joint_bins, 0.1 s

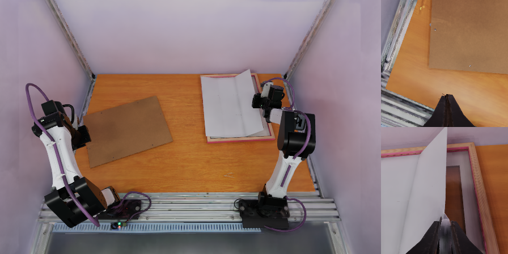R joints -8 115 65 17 -12 -1, 536 -344 89, 84 10 -53, 5 -99 -10, 8. L joints 30 70 69 -74 2 5, 210 421 201, 23 10 -97, 43 -91 0, 0. Camera -163 4 967, 51 -1 -86, 0 -100 1

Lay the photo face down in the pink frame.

128 128 128 126 128 128 0 128 128 128 128 128 128 0
